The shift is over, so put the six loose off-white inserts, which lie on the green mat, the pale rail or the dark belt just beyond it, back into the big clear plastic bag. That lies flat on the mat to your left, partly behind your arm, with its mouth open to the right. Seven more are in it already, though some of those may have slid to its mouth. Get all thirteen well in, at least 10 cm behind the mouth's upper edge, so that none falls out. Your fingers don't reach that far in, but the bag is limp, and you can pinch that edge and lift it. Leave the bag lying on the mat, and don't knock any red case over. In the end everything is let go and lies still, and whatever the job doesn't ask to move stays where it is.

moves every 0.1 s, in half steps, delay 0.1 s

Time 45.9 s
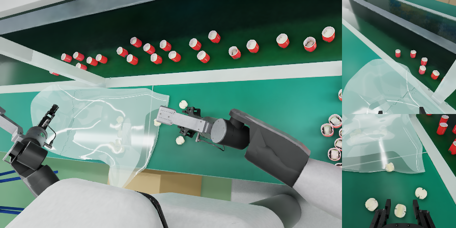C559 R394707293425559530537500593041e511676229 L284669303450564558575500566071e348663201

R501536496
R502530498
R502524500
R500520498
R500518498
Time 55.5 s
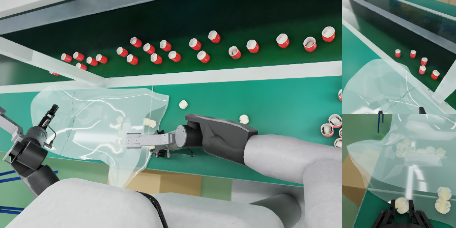C559 R358716275418557500500500600024e490666251 L284669303450564558575500566070e348663201

R475490510
R487492508500500502514
R493492507500500502512
R497494507500500502509e500490514
R497494505
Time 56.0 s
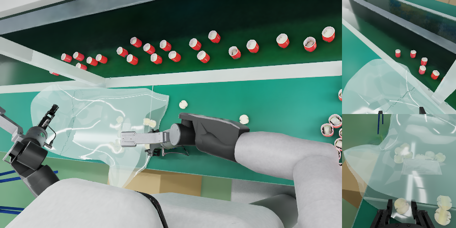C559 R354716276417556500500501600035e486664253 L284669303450564558575500566070e348663201

R499494504
R496494503
R498494502
R498496502
hold
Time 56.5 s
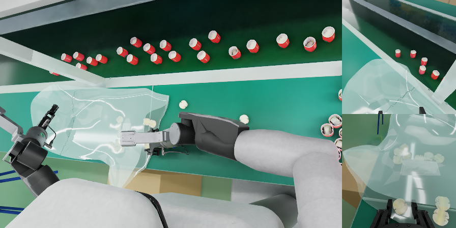C559 R354715277417556500500500600035e486663255 L284669303450564558575500566070e348663201

hold
hold
hold
R521482495
R543464487
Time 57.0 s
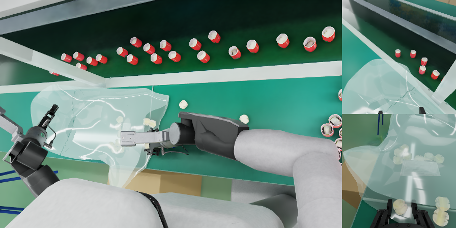C559 R355715276417556500500500600035e487663255 L284669303450564558575500566070e348663201

R565458488502502500507
R575458490502502500507
R598474495500506498500
R616490502500510498500
R626504503498512498500
